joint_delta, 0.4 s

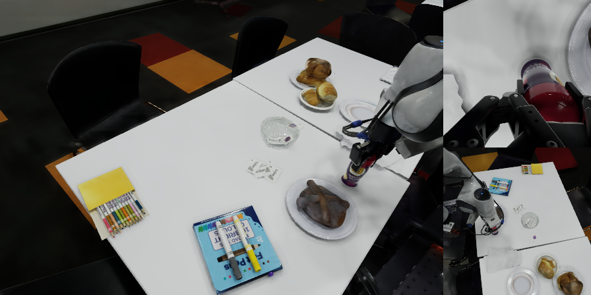R joints -9 9 -7 -156 -1 164 -2, 378 -110 88, -2 0 -100, 25 97 -1, 50. Camera 237 518 618, 54 -45 -71, -58 -81 7

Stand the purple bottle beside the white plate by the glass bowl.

R494501500494524512473459
